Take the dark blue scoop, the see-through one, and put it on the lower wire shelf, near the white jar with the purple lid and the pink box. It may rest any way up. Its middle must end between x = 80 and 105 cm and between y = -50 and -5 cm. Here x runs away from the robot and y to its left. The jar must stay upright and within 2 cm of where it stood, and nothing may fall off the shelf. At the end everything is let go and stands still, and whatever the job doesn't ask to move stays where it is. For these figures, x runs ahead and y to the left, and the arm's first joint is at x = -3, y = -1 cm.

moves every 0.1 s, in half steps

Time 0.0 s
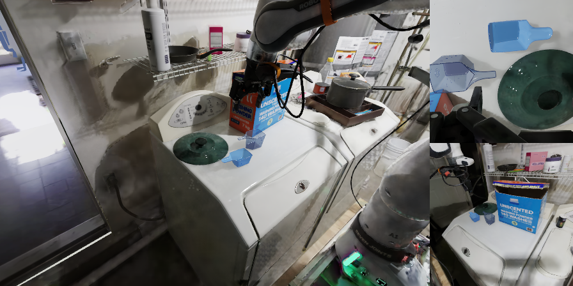C535 R534582419489599506410492456087e620493327

R497504503502510501500
R493508506506522501500
R490516511511534502500
R489522515515544501500
R492526518518548500500
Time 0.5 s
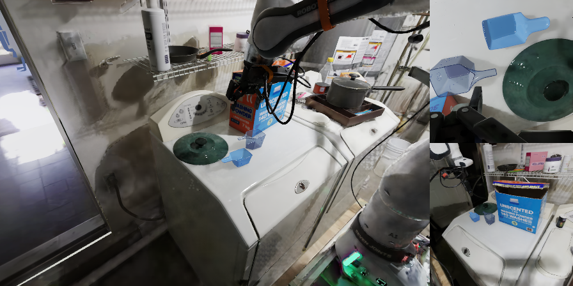C535 R532583420489599511405492471087e619493327

R494528520518550500500
R496528519520552499500
R496526519520552497500
R497526521520552497500
R495526522518552498500
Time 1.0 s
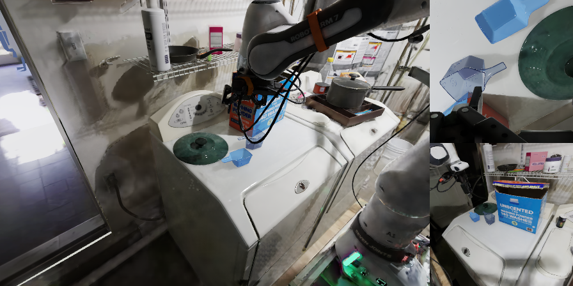C535 R530588422496597523400495502087e615493326

R495528524518552496500
R493528524518552496500
R492528525517552494500
R488524528517552494500
R487522530517552494500
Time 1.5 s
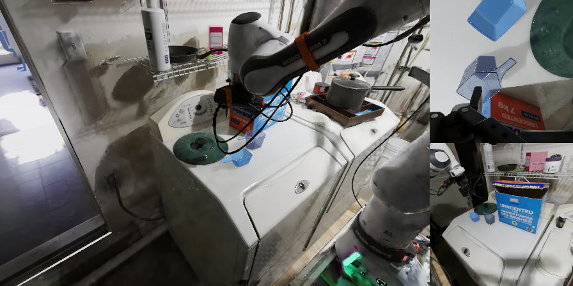C535 R529594425508594533406497534087e610493330

R489522529515554492500
R491524529512554489500
R490524527510554489500
R489526529509554487500
R489526529509554487500
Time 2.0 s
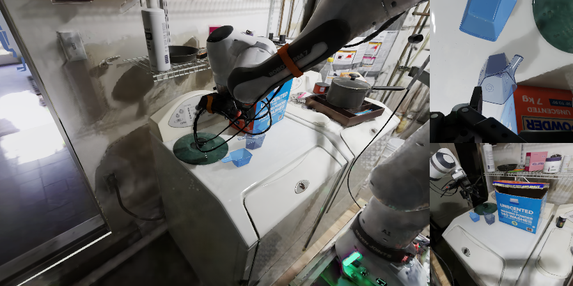C535 R529599427525590535422498562087e603494340

R489528529509550487500
R488526528507544488500
R488522526506538490500
R488512519504526493500
R489508515502522493500
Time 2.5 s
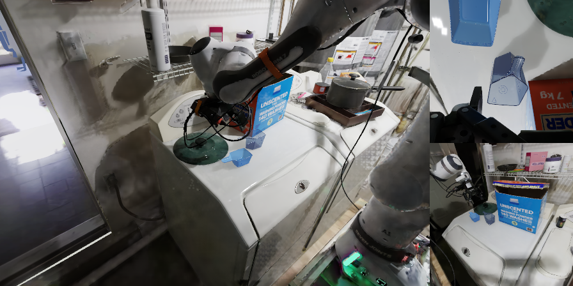C535 R528604431538588530439499579087e597497353

R493506512504522493500
R495508512504524491500
R494504510504518493500
R495506512502516493500
R495504512502514493500
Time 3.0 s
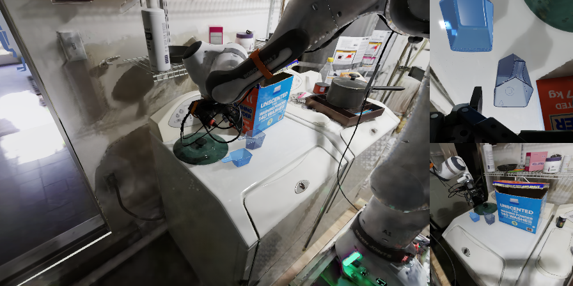C535 R527607431543586526448500586087e594500359

R497500511503510495500
R496498509503506495500
R500494508503504495500
R502492508503504495500
R501492506503502495500
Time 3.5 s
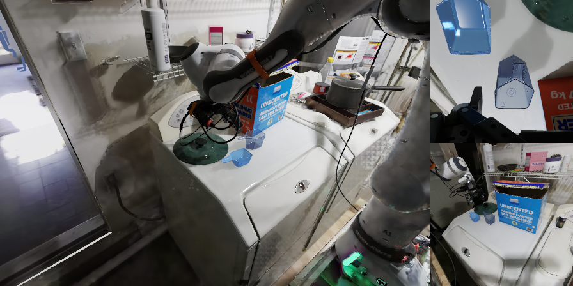C535 R527607432545586525451500587087e593501361

R501492506
R499494506
R499498504
hold
hold
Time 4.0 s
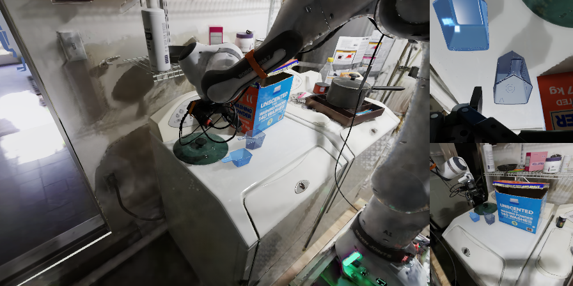C535 R527606433546585526451500587087e592501361

hold
hold
hold
hold
R514524505500500502484
R528550512500500502484
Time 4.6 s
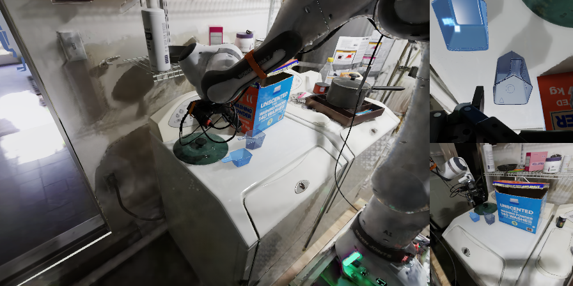C535 R527607433547585526451500587079e592502362

R537570516500500502469
R539580517500500502479
R534574512501498504482
R527562510501498504490
R517542504499498506500
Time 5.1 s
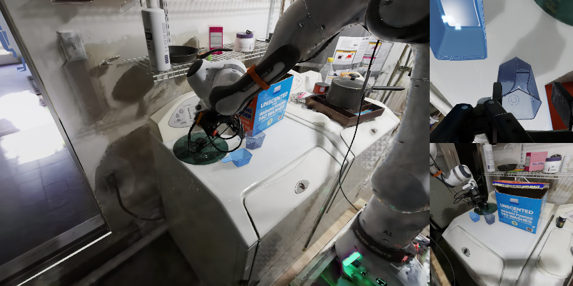C535 R534619436549584525452502588053e591504366

R514534505499498506494
R514528505501498506494
R514528505501498506494
R513530503501498506500
R513530501500496508500
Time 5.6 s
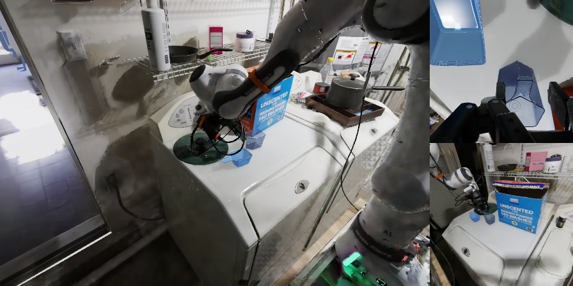C535 R536622438549583525452502588047e591504367

R511524502500496508500
R511522502499498506500
R511522502501498506500
R508520500501498506500
R506518499499498506500
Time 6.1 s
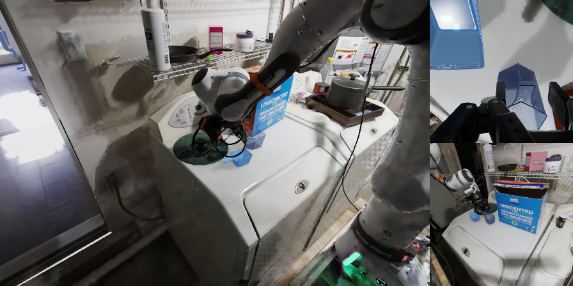C535 R537625438549583525452501588047e591505368

R503514497499498506500
R503512497499498506500
R501510498499498506500
R501510498499498506500
R503508497499498506500
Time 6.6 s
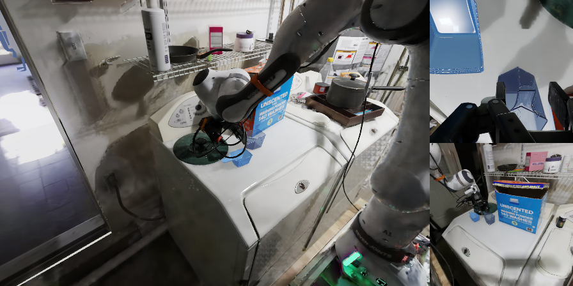C535 R537626438547584525452501588047e592505368

R505504497
R503498497
R503492495
R501490496
R501490496
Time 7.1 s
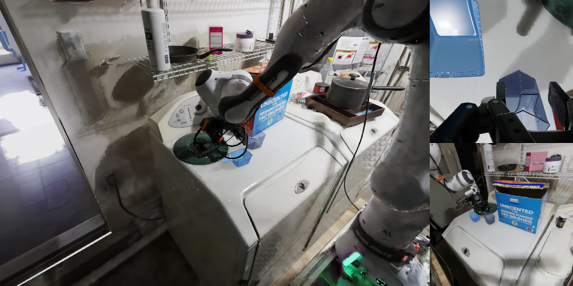C535 R537627438546585525452500588047e592504368

R501494498
hold
hold
hold
hold
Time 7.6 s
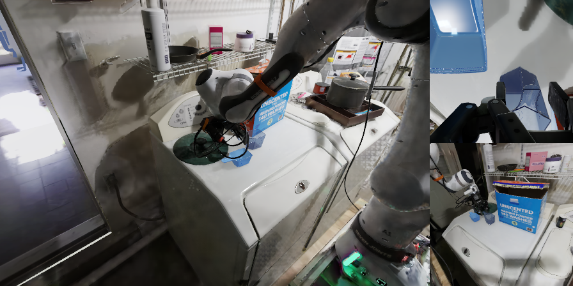C535 R538626438546585526451500587047e593504367

hold
hold
R496502501500500500460
R498502500500500500460
R498502500500500500460
R498502500500500500466
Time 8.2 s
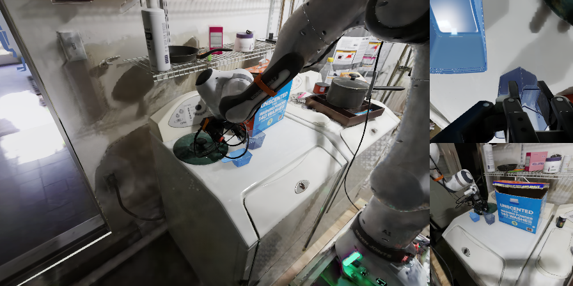C535 R538626438546585526451500587023e593504367

R498502500500500500476
R498502500500500500478
R498502500500500500478
R498502500500500500478
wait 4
R500474498
R503444495
R508398490500498500490
R517356484
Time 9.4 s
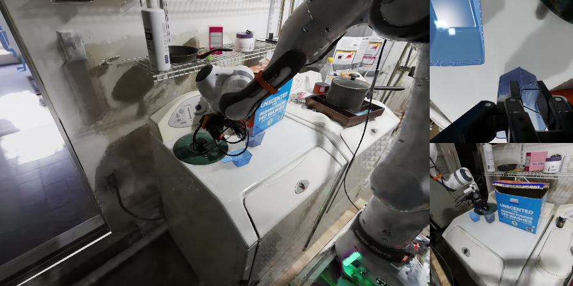C535 R537621438545585527451499587021e594502364

R529328476497496497490
R531362476
R537364473497496497490
R542366469497494497490
R549354466495492497490
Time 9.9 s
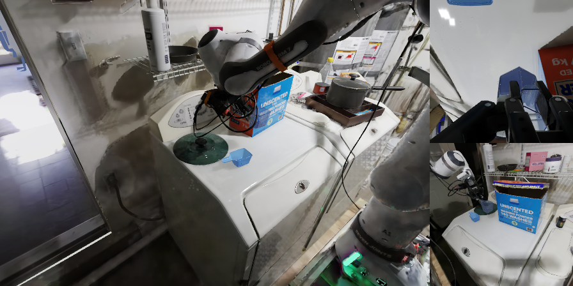C535 R539596437544585530447498585021e600496349

R553340465495490497490
R557332464495490497490
R556330466495488497490
R553332471495486497490
R547336481494482499490
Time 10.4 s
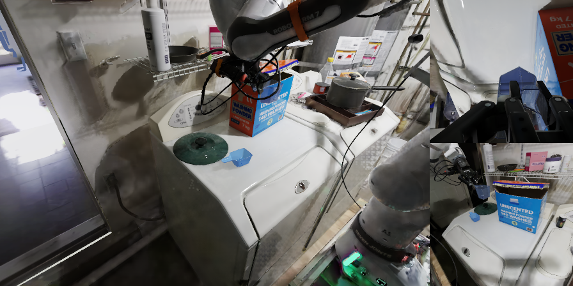C535 R547566434542584535439497580021e608493332

R543338490494480499490
R536344512492474500490
R527350528492468500490
R517374555491460498490
R512394577491454498490
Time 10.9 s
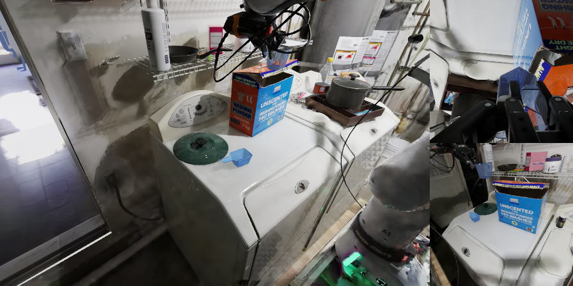C535 R552539441535583544425497566021e612493326

R503428590491454498490
R495452598494454499490
R489472589494460499490
R483484591494462499490
R479486591494462499490
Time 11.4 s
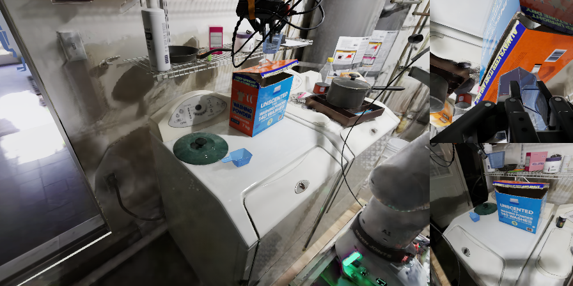C535 R553530457524583551410499543021e612493331

R477488594494462501490
R474490597494464501490
R472492599494466501490
R469494600494466501490
R474494578495474503490
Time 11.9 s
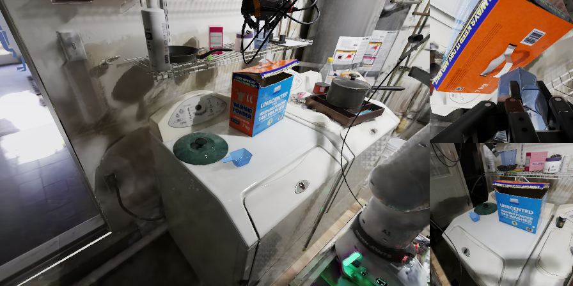C535 R549530474513583554403501523021e610493341

R472496581495474503490
R469496584495474503490
R465494593497472503490
R470496579497478503490
R466498582496480501490
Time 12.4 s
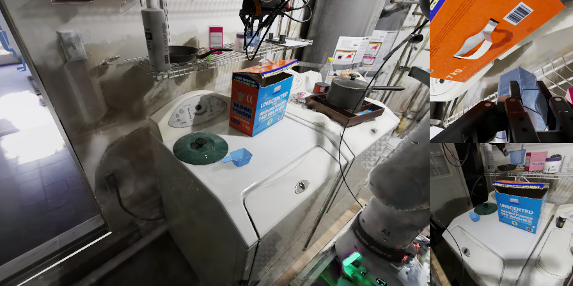C535 R545530488506583556400501509021e606495351

R461498587496478501490
R458496590497478503490
R464496581497482503490
R469496575497484503490
R468496565497486503490
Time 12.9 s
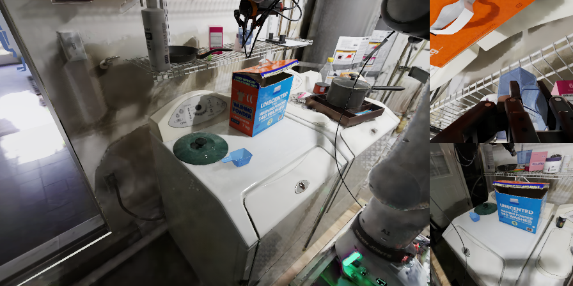C535 R540531501500583556400501498021e602500363

R470494556497488503490
R474494547497490503490
R478496538495490503490
R483496531495492503490
R485498524494494501490
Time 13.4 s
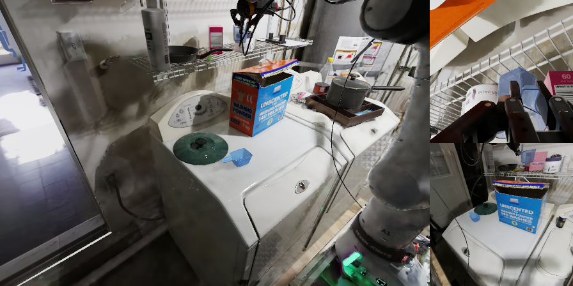C535 R536531508497582556400500493021e599504371

R489498521494494501490
R488498517494494499490
R488500517494494499490
R490500511492496500490
R491500504492496500490
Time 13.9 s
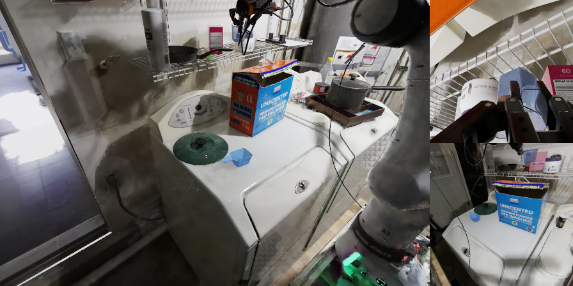C535 R535531512496582557400501492021e598506374

R491500498492496502490
R492500494492496502490
R494500491492498500490
R494500493494498499490
R495500495
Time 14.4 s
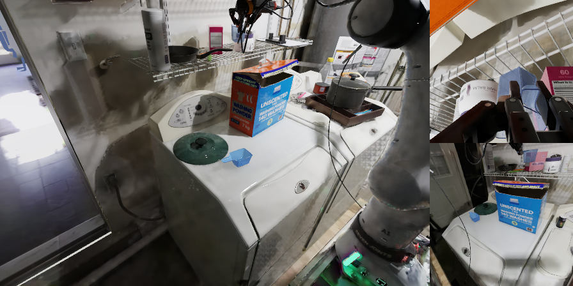C535 R535530512495583555400500491021e597507375

R495502497
hold
hold
hold
hold
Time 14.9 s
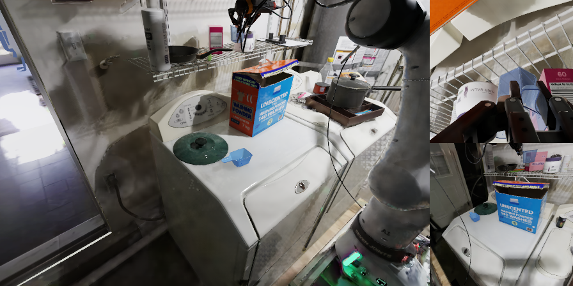C535 R534531512495584554400500490021e597508377

hold
R494510526498500500490
R485524551
R483526558498498500490
R479542565
R480546560
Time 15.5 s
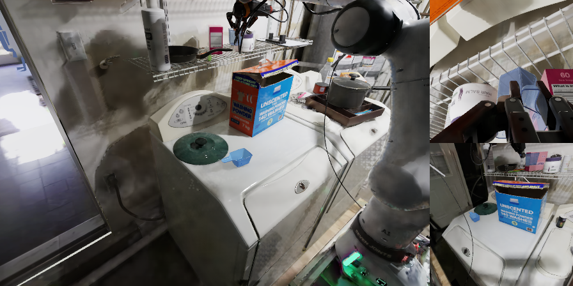C535 R532536518494585553401500489021e594514383

R482544554500498500490
R486536546
R491520533
R497516523
R499514515
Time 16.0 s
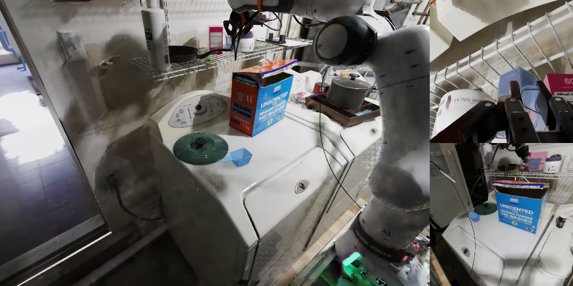C535 R530543524494585552401500488021e591521390

R503514512
R502514510
R503516512
R503514512
R502516510
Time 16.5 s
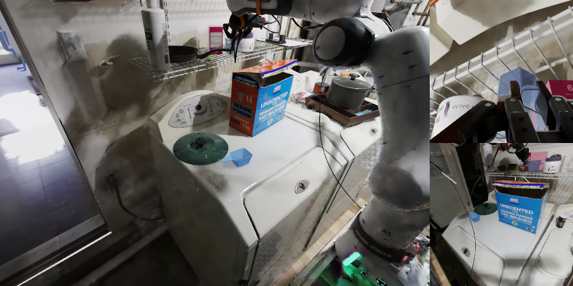C535 R530546525494586551401500488021e590522390

R502516510
R502512508
R504508507
R503506505
R503506505
R503506505
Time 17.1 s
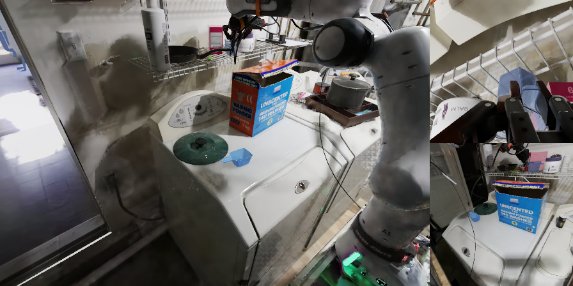C535 R529547526494586551401500488021e590522391

R505504505
R505506503
R505504497
R504502493
R506500490
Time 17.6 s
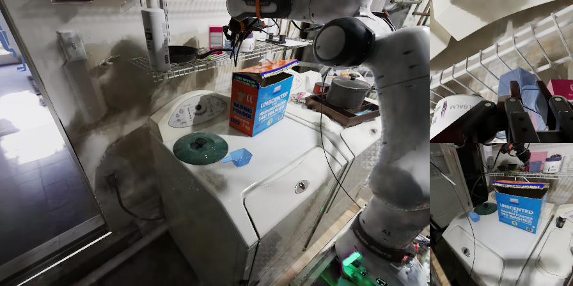C535 R529548527493585553401500488021e591522390

R504500493
R503500495
hold
hold
R500500502500500500522
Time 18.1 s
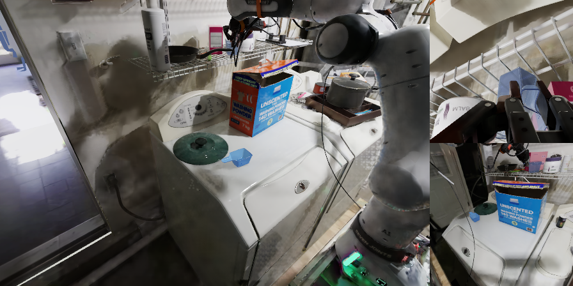C535 R530548526494585553401500489021e591520389

R500500502500500500522
R500500502500500500522
R500500502500500500514
R500500502500500500505
hold
